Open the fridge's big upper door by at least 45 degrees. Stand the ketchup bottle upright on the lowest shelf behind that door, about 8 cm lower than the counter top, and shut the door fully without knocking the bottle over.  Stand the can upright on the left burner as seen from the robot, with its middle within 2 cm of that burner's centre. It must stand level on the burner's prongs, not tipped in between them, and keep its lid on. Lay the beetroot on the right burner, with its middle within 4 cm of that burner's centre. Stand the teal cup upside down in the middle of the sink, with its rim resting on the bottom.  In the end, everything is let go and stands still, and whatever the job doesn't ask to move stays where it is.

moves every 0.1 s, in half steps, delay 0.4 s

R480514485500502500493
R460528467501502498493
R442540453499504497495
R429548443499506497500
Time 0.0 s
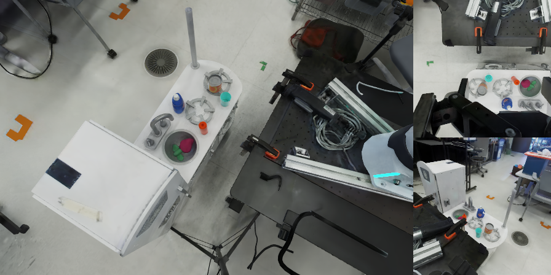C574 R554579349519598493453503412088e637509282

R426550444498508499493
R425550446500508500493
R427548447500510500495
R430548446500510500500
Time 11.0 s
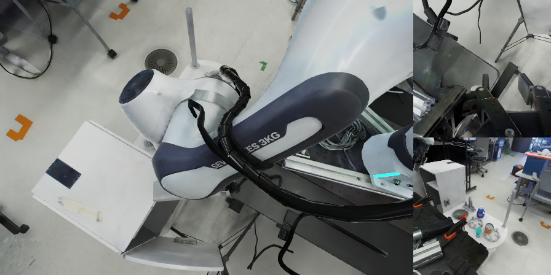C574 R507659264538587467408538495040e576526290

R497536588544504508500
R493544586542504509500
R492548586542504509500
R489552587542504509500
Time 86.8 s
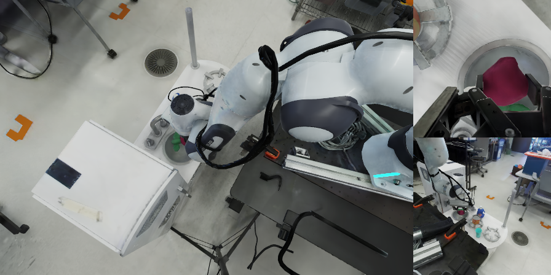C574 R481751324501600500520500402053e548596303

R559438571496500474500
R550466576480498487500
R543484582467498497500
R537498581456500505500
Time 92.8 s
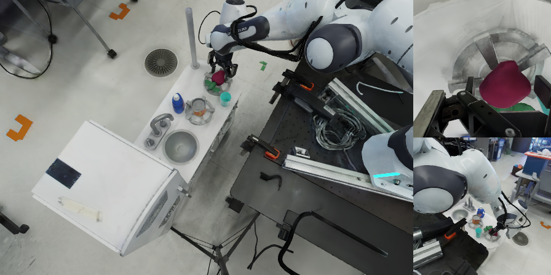C574 R514758398489594469577489437074e583624345

R501442498499502502500
R502428494493502506500
R507422488488504512500
R511434479481506520500
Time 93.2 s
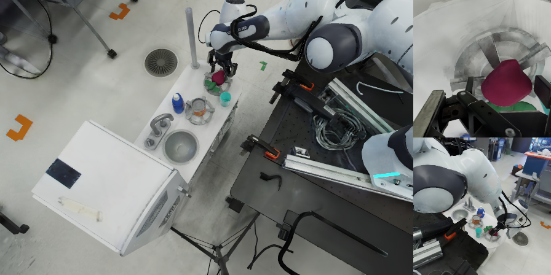C574 R513758398488594469577489437074e583623345

R514450471474508526500
R514464467471510533492
R511472464467512536492
R507476464466512538494
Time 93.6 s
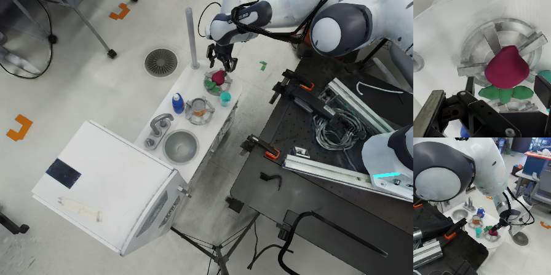C574 R512749400484593466576490436074e584615350

R501476468466512538500
R495480472466512538500e545538506
R492484473466512538500e538552499
R492490477469514537500
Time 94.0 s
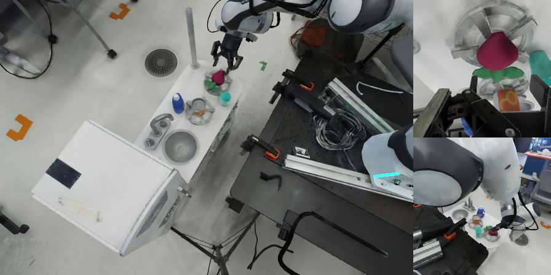C574 R514743397468583455574492433066e592610356

R491494481472514536500
R498504475478516530500
R503512468485516524500
R508522451495516511500e528476516
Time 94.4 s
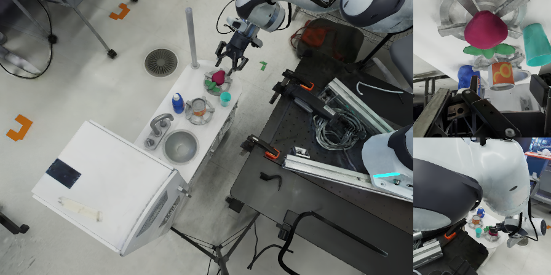C574 R515738393451566443572493431066e600613359

R511526433504516502500e524442525
R517530425510514491500
R528524420513508486500
R535514428511506485500
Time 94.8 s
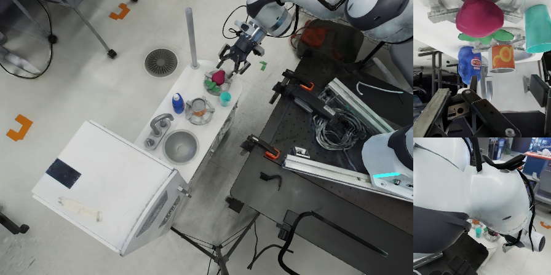C574 R516738389438551441567496426066e605618359

R536504446508502486500
R534500456507502488500e508442517
R529500462507502490500
R527504464507502490500
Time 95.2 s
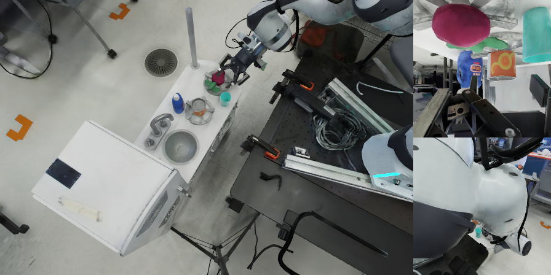C574 R515743381433553448561499420066e607614361

R526506465507502490500
R525506467507502490500
R522502475506500492500
R519500476505500493500
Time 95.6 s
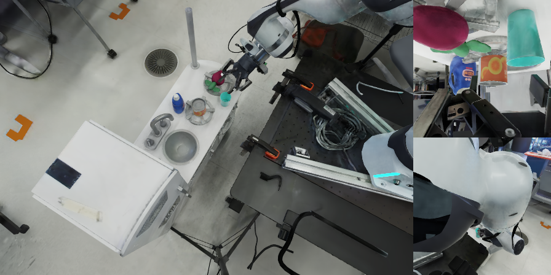C574 R517744376433556451558499419066e608609363

R517500477505500493500
R515500480505502493500
R512498483504500495500
R510496487
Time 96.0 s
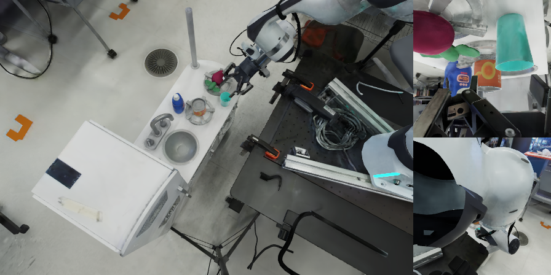C574 R519746373434559453558499418066e609606363

R507494490
R508494492
R506496492
R505494493
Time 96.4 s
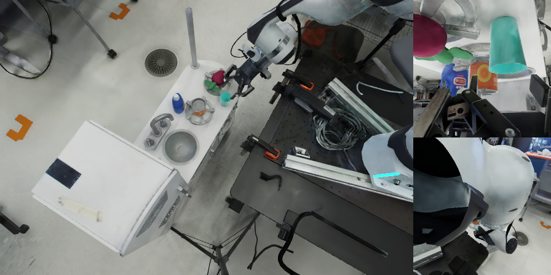C574 R520746371435561454557499418066e609605363

R502496494
R501496498
hold
hold
